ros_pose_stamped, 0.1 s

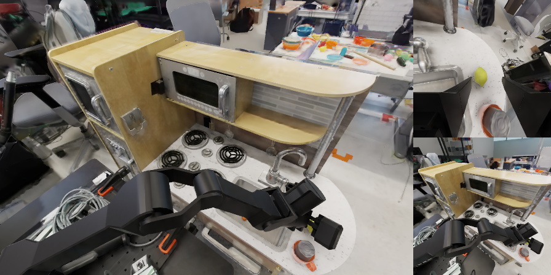R 521 -374 90, 61 -42 -67, -22 -90 37, 55. Camera 163 -318 662, 54 49 -69, 63 -78 -6
pose: {position: {x: 0.5209, y: -0.3743, z: 0.0898}, orientation: {x: 0.914, y: -0.040, z: 0.343, w: 0.215}}
gripper: {position: 0.0550}

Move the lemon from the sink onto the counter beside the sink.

pose: {position: {x: 0.5113, y: -0.3685, z: 0.1103}, orientation: {x: 0.914, y: -0.041, z: 0.342, w: 0.215}}
gripper: {position: 0.0549}
